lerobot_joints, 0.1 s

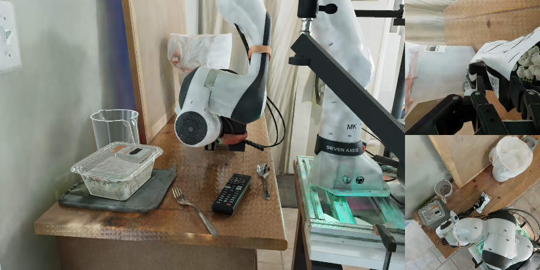R joints -9 26 45 -136 -60 76 78, 360 3 74, -2 -97 -25, 1 25 -97, 32. Camera 215 1003 356, 17 -94 -29, -98 -18 0
{"j1.pos": -8.8, "j2.pos": 25.9, "j3.pos": 45.5, "j4.pos": -136.0, "j5.pos": -60.0, "j6.pos": 75.7, "j7.pos": 78.0, "grip.pos": 37}

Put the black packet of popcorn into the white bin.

{"j1.pos": -9.5, "j2.pos": 24.0, "j3.pos": 45.6, "j4.pos": -137.6, "j5.pos": -60.0, "j6.pos": 77.5, "j7.pos": 77.0, "grip.pos": 0}
